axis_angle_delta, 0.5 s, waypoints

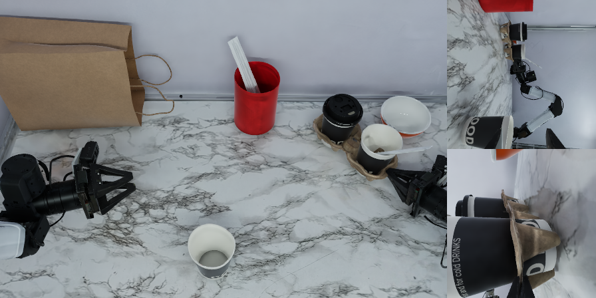R 504 -341 49, 74 63 -22, -18 -13 -97, 3. L 410 213 153, 33 -94 -10, 4 -9 100, 39. Camera 2 0 864, 57 3 -82, 3 -100 -2

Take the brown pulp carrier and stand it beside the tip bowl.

right position: -0.1 0.1 0.0; rotation: -0.46 -0.24 0.85 0.4; gripper: 2.2
left position: 0.0 0.0 0.1; rotation: -0.18 0.87 -0.45 0.5; gripper: 4.0
